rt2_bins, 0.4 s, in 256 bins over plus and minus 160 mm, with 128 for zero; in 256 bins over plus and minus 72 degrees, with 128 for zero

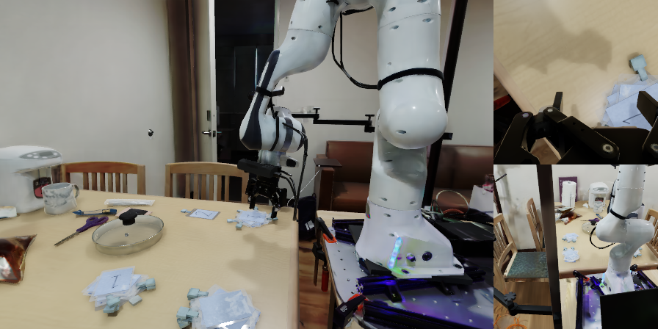R 327 -165 67, 12 9 -99, 84 -54 5, 88. Camera 257 609 417, 16 -96 -23, -99 -16 1

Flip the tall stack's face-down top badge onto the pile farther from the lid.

0 153 208 135 119 129 194 0
